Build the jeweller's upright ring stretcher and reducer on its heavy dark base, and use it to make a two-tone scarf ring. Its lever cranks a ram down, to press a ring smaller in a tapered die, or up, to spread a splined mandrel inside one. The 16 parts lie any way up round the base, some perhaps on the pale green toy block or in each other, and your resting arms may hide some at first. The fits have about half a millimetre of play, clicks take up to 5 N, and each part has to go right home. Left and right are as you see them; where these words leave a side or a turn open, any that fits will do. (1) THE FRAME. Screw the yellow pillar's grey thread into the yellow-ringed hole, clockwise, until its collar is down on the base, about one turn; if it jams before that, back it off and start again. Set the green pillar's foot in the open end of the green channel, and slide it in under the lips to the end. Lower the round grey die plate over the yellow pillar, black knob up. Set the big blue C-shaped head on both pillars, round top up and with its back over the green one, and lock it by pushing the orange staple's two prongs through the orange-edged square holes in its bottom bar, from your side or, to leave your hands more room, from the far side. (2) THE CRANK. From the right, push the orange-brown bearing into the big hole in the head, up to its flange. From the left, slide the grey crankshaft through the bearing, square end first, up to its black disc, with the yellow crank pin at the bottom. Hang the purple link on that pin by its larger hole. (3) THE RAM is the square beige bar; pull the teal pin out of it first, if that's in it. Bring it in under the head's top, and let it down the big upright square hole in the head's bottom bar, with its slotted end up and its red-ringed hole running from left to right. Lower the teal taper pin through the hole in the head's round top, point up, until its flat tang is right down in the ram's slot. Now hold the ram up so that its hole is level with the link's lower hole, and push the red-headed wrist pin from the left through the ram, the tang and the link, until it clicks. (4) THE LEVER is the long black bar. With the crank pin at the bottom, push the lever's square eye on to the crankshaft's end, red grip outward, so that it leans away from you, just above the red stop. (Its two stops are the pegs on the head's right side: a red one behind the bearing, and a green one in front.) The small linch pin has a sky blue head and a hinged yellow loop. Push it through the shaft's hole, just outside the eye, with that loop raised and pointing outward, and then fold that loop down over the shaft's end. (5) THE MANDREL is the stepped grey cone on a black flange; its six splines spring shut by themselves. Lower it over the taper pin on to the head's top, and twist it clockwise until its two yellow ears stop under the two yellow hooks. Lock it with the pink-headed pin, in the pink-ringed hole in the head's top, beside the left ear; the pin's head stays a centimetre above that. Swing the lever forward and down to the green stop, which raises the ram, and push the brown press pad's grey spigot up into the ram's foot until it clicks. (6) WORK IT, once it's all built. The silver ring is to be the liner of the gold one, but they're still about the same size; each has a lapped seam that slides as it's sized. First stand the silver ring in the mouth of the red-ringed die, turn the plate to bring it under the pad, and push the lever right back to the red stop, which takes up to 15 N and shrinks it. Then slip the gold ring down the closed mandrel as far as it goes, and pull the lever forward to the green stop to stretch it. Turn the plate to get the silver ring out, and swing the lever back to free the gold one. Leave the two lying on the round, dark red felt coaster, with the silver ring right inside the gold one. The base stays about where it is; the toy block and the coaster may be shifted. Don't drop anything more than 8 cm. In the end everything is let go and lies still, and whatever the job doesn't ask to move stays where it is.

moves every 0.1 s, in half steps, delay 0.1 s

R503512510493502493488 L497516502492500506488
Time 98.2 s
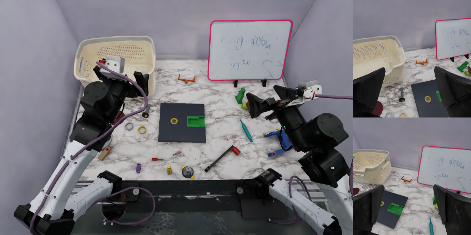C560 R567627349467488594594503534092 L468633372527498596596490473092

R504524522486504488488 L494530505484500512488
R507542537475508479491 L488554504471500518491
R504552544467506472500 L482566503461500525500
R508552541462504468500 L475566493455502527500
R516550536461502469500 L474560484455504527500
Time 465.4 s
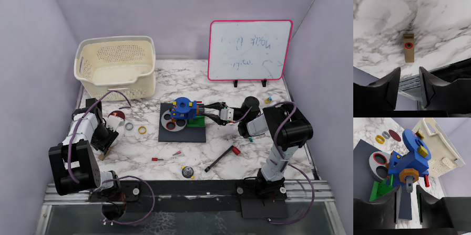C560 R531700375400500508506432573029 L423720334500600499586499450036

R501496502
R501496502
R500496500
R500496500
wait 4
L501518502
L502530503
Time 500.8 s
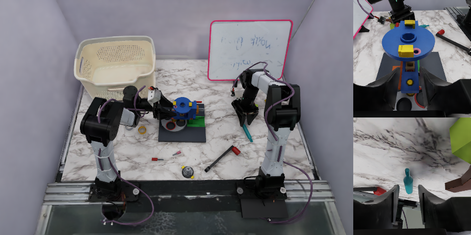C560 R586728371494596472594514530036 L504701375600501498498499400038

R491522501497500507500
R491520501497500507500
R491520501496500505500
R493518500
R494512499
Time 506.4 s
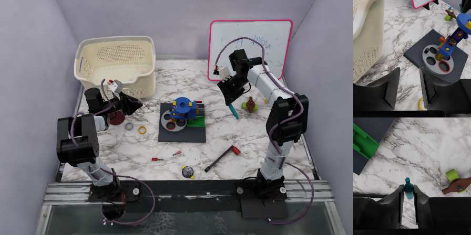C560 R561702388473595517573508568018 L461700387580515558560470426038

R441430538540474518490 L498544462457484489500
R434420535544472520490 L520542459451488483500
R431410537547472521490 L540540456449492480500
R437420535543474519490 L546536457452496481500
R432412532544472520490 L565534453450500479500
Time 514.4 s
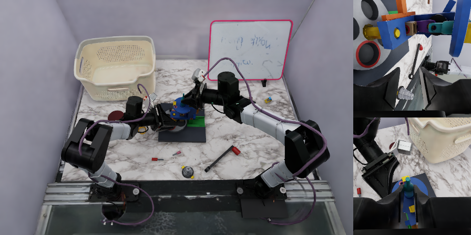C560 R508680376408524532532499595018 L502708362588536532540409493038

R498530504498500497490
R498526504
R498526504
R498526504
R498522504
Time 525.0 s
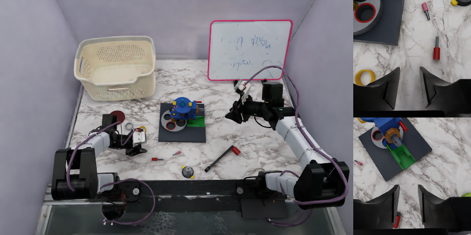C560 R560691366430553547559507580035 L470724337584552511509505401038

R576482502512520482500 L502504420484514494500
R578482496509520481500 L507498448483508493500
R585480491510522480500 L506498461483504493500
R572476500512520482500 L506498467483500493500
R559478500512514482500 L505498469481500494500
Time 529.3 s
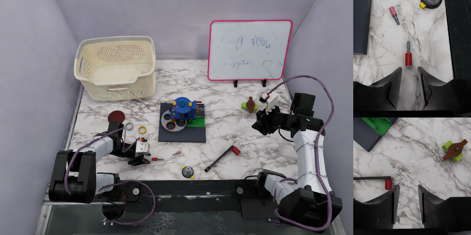C560 R583690354452566557576499565035 L476726327586550496499495400031

L512518506
L512518506
L509520506
L505518506
L502516506
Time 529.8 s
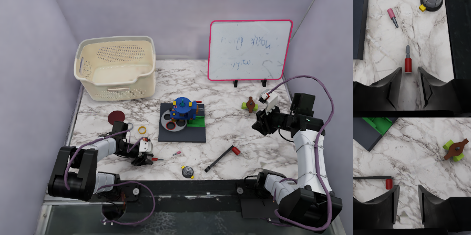C560 R583690354452567557576500565035 L479728327587550495499492400031

L497512507
L498510504
L497510502
L497510502
L497510502
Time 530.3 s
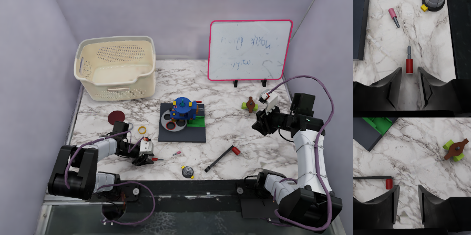C560 R583690354452567557576500565035 L479728327586551496499493400031

L498506501
L498504501
L498504501
L497504500
L497504500
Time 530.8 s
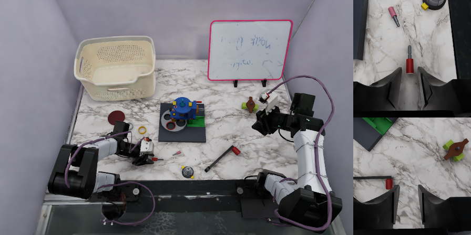C560 R583690354452567557576500565035 L479729328586551495499493400031

L497504500
L497504500
L497504500
L497504500
L497504500
L497504500
L497504500500500503469
L497504500501500502469
L498502497498500501480
L499502496497500500488
L499502496497500500488
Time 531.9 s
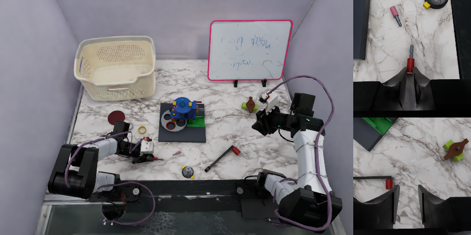C560 R583690354452567557576500565035 L479729328586552496499494400013

L499502496497500500488
L499502496
L499502496
L499502496
L499502496
L499502496
L499502496
L499500496
L499500496
L499500496
L498502494
L498502494
L500502493
L500502493
L500478493
L500458493
L500458493
L503460505
L507468513504500495490
L508474514504502495490
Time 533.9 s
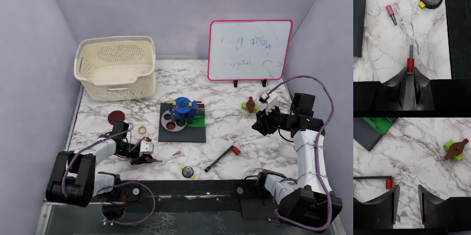C560 R583690354452567557576500565035 L478727326584554495500490400013

L509474516507502493490
L511472519507502493490
L510474517509500491490
L510480510507502493490
L508486504504500492490
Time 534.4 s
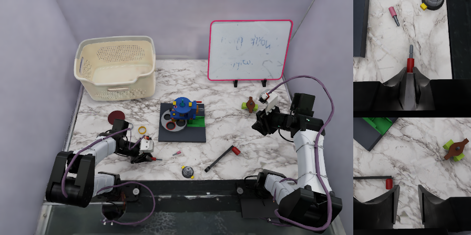C560 R583690354452567557576500565035 L478725328584554496500493400013

L507490500500502493490
L507494500
L504496499
hold
hold
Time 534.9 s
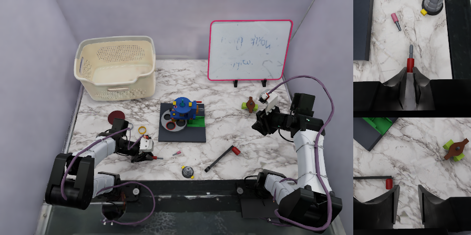C560 R583690354452567557576500565035 L479723328586552496499493400013

hold
hold
hold
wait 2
R477512512498490497500 L497488524503496500490
R453524524497482492500 L498476548503492498490
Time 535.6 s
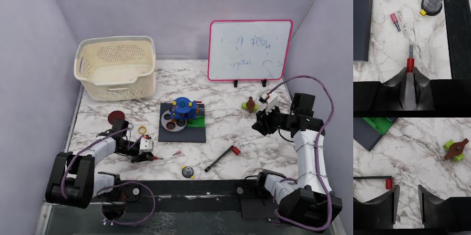C560 R583690354451567556576500566035 L479724328586551495499492400013

R432534532497476490500 L496462570505490497490
R426540538498480487500 L493458579505488494490
R432538542501486484500 L493458576503488493490
R455522540505494487500 L495470551501492494490
R454514535511496487500 L493470552501492494490
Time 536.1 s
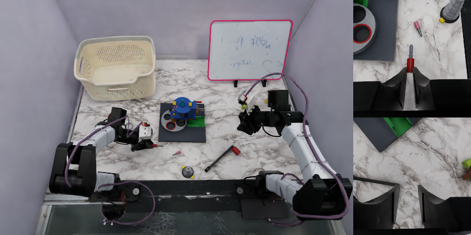C560 R567698356444572541560500580035 L479716342587549502504497400013

R446514531512498489500 L490468554499490496490
R428522527510492490500 L487462568501488494490
R442520522509496491500 L488470555501490494490
R445516522510498493500 L490476541499492496490
R440514519513498493500 L492484530497494495490
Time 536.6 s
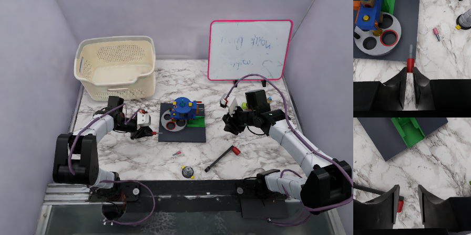C560 R555703357445574538552496585035 L478711353588547507508500400012

R422516512514494495500 L493482535498494497490
R441514513512498496500 L494486529498494497490
R441512510512500496500 L492484530499494498490
R436508507513500498500 L492484530498494497490
R419510497514496500500 L491482539499492496490
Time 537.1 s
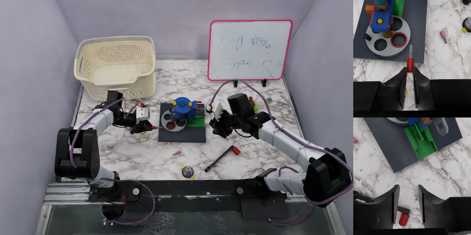C560 R542707355443575535544492589035 L477708359589546508509501400012

R436508499513498501500 L492486530498494497490
R440506499514500502500 L496490522
R438504495514502502500 L501492519499498498490
R421508483515498504500 L504494519
R437506488512500503500 L505496514
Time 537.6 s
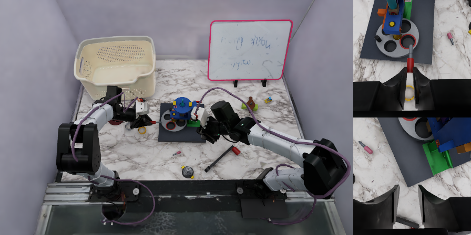C560 R528711349441574532535488593035 L477707363589545509509502400012

R438506495516504506500 L506496515
R433502499520508508500 L507494517499500498490
R414504490524508510500 L507492524
R430500496520508510500 L507494520
R438490527528522515500 L510494520502500499490
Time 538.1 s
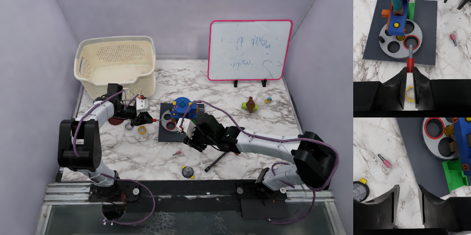C560 R515715341439572532529483594035 L478706366589545509509501400012

R440480558537536520500 L512494523
R441476572544546523500 L513492532502502499490
R442472574544548527500 L514490539
R454462577544554530500 L517494534504502499490
R461452580544556535500 L524498522
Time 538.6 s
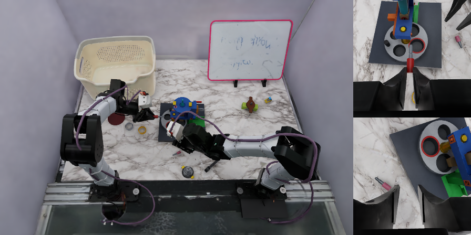C560 R507717348442561554546470584035 L480706371589544507507502400012

R471454563538548532500 L530500518503504500490
R478454548530538528500 L531500522
R485454538523532525500 L529502526503502500490
R491458531519528523500 L527502527504500502490
R491468526517524520500 L527502527504500502490
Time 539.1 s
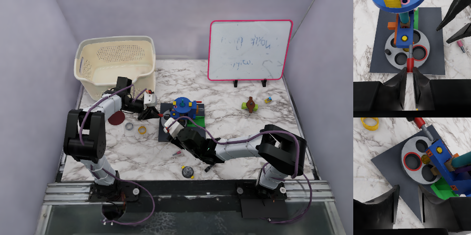C560 R503715355448547571562464569035 L486707372590544503502502400012

R491472521516522518500 L527502527505500504490
R492474520514522517500 L530502525505498504490
R491476519514522517500 L532502521505496504490
R493474517514522517500 L534502520503494505490
R494474516513520518500 L531504519503492505490
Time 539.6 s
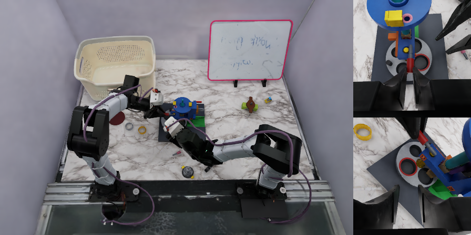C560 R502714357451541577569463563035 L493706373591542500498504400012

R496474515512518516500 L520506518502492506490
R496474515512518516500 L506508518502490506490
R498478514512520516500 L497510517502490506490
R497480512510520515500 L494512516502490506490
R497478512512520516500 L493512515503492508490
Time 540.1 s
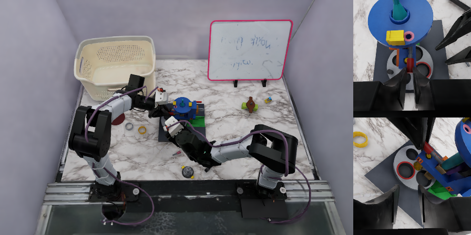C560 R502713358454536581573464558035 L497705374591542500498504400012

R498476514512522516500 L492514513503492508490
R496474515513522518500 L493514510500492507490
R498474514514524519500 L494510505501494504490
R497472512515528524500 L497510500
R498472511517530527500 L498508494
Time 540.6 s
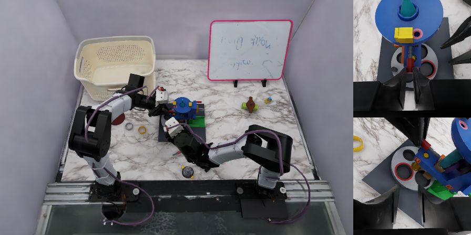C560 R502713359459531585578465551035 L496706376589545505502506400012

R499470513518532529500 L498504494
R504470512517534530500
R507470510517534530500 L500496497
R507470507515534531500 L502496496
R507472507515534531500 L500496497
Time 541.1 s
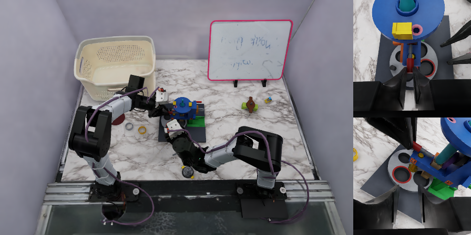C560 R502713359467522592587469538035 L496707376589545505503505400012

R511474505515534531500 L500496497
R512476503513534532500 L502496499
R513476501513534532500 L502496499
R513476498513534532500 L502496499
R510476500510528527500 L500496500
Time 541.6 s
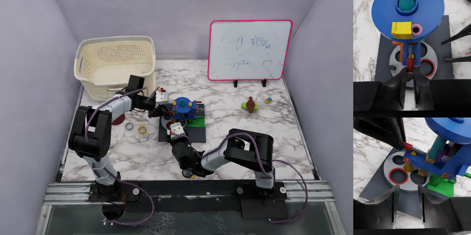C560 R504713359478513597594477525035 L496707376589545505503505400012

R506476501509522523500 L502496499
R502476503507516520500 L502496499
R500478503506512515500 L502496499
R498482501504510512500 L500496500
R498484501503510510500
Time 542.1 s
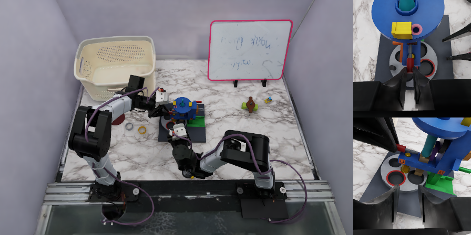C560 R505712359483510598597482519035 L496707376589545505503505400012

R497486500503508510500
R496488501503506508500 L502496499
R497494500 L502496499
hold
hold
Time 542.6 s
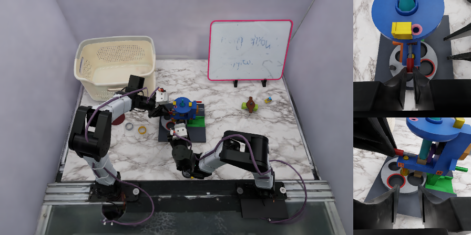C560 R505710359487507599598486514035 L496707376589545505503505400012

hold
R503502498501504504500
R508506494501510509500
R513508491505516514500
R515510490504518516500
R516510498504518516500
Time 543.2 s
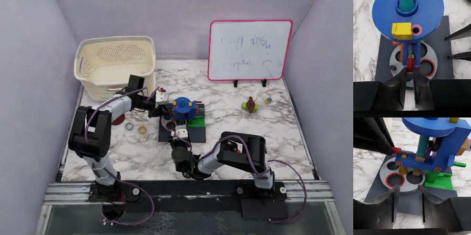C560 R506712357492505599599490509035 L496707376589545505503505400012

R515506511503514515500
R513506518504512512500
R512508521503510510500
R512510521501510509500
R515510524502510506500
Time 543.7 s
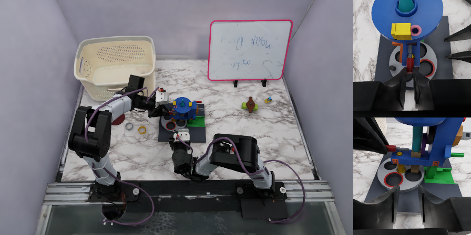C560 R507714358497503600600496503035 L496707375589545504503505400012

R515510524502508506500
R512514523502508506500
R510514525500506503500
R508512529
R507510530
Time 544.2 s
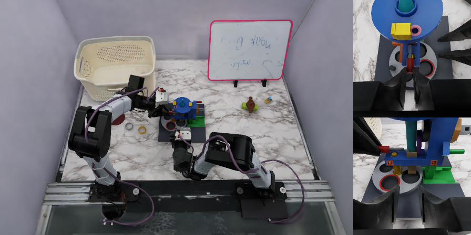C560 R508716361502502600600501498035 L496707375589545504503505400012

R507514530
R504516522
R500514520
R498512521
R496510522500494500500
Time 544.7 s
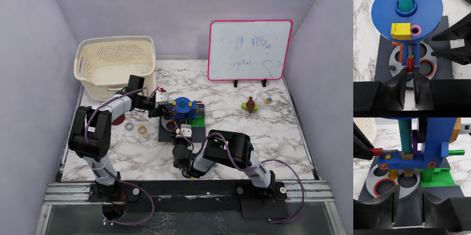C560 R509717365505502600600501495035 L496707375589545504503505400012

R497510524502494499500
R497512524500494497500
R496510522500494497500
R496506518499494496500
R497502512499494496500
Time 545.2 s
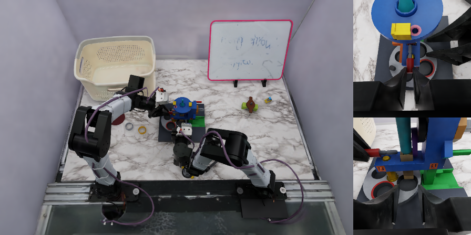C560 R509719368505502600600502495035 L496707375589545504503505400012

R496504508499494496500
R499504508498494494500
R499504508498494494500
R499504506498494494500
R501504504498496494500
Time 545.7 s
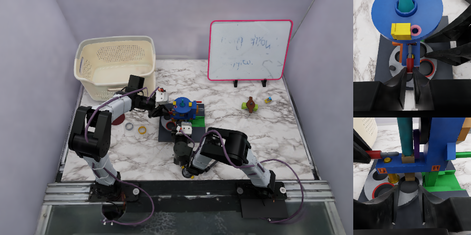C560 R509719369503502600600503497035 L496707375589545504503505400012

hold
R504504499
R504502499
R504500499
R504500499
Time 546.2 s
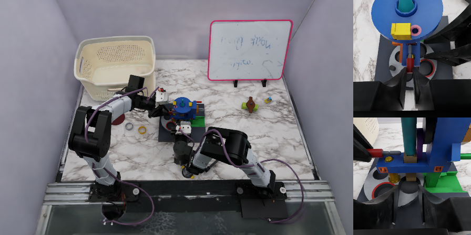C560 R508720369501503600600500499035 L496707375589545504503505400012

R504498499
R504498499
R504498499
R504498499
R503496498
R502496499
R500496500
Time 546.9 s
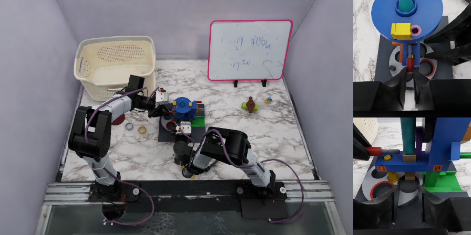C560 R509720369501503600600499499035 L496707376589545504503505400012

R500494500
R500494500
R500496507
R499496516
R499498523
R499498526
R491498519
R487498517
R483498517502494503500
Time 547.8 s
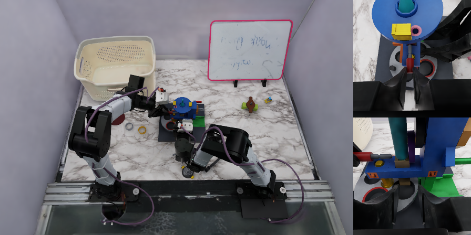C560 R511720372504503600600499496035 L496707376589545504503505400012

R484498519502494503500
R484502516
R481506511
R480506507501496504500
R480506507501496504500
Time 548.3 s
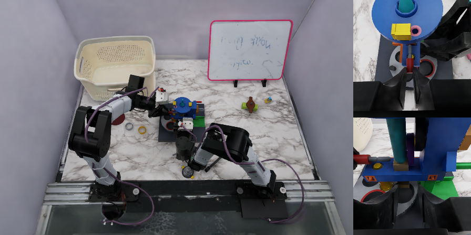C560 R511720373503503600600499497035 L496707376589545504503505400012

R480508507
R480508507
R480508507
R480508507
R485508506
R494510502
R500508500
hold
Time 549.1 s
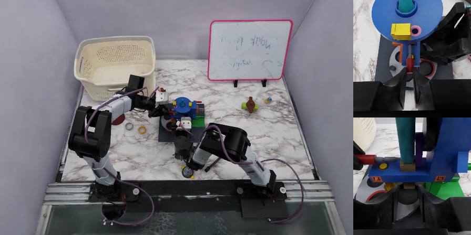C560 R509721374501503600600499499035 L496707376589545504503505400012

hold
R500500500501500502495
R500500500501500502495
R502500499500500500490
R502500499500500500490
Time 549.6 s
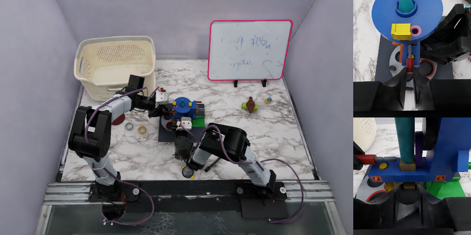C560 R509721374501502600600501499030 L496707376589545504503505400012

R502502499500500500490
R502502499499500498490
R502500499499500498490
R499500498499500498490
R500500497499500498495
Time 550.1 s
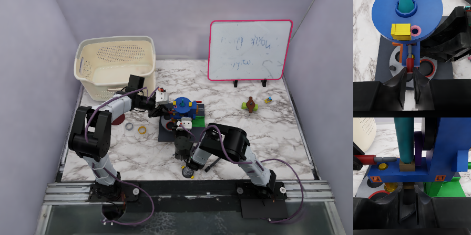C560 R509721374502502600600501498020 L496707376589545504503505400012

R499502498499500498495
R500500500499500498495
R502500499499500498505
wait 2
R498500501501500502500
R497500502
R496498501502500503500
R492496499503500505500
R493494500503500505500
R496492501503502505500
R498490504503502505500
R497486507503502505500
R497484507503502505500
R496482505503502505500
R495480503503500505500
R494478502503500505500
R494478502
R494478502
R497478502502500503500
R500478503501500502500
R500478503
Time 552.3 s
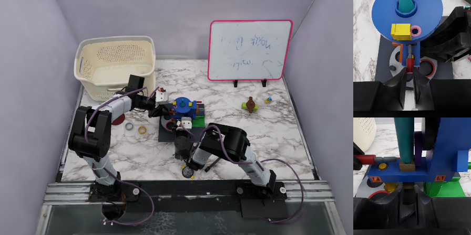C560 R509721374502503600600500498020 L496707376589545504503505400012

R498480501
R497480500
R497480500503500505500
R498480501503500505500
R498480501503500508500
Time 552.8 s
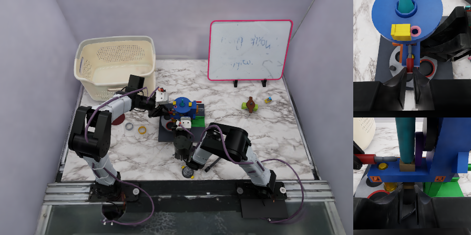C560 R509721374502504600600498498020 L496707376589545504503505400012

R498482501503500508500
R498486501
R498494501
R498496501
R498496501
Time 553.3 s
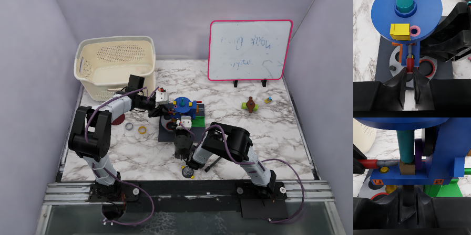C560 R509719374502503600600500498020 L496707376589545504503505400012

R498496501
hold
hold
hold
hold
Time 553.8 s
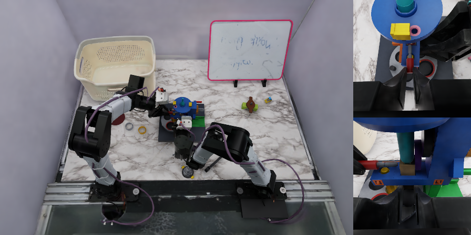C560 R509718374502502600600501498020 L496707376589545504503505400012

R499498498
R498500497
R497498495
R495498496501500502500
R499498498
R502496499
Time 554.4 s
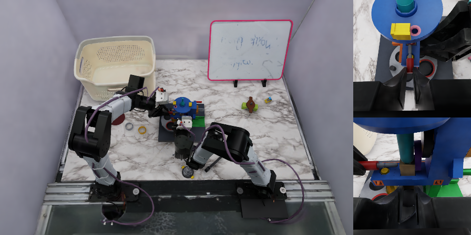C560 R509718374502502600600502498020 L496707376589545504503505400012

R501496502
R500496503
R500496503
hold
R500498500
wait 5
R499498498
R498498497
R497498495
R496496498
R500496500
R501496502
hold
R500496503
R498496501
R498496501
R500496500
R503496500498500497500
hold
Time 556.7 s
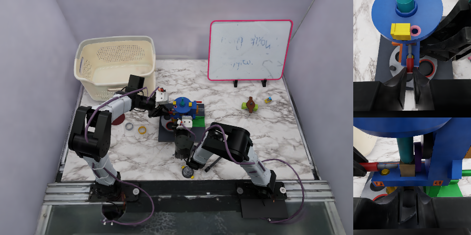C560 R509718374502502600600502498020 L496707376589545504503505400012

hold
hold
hold
hold
hold
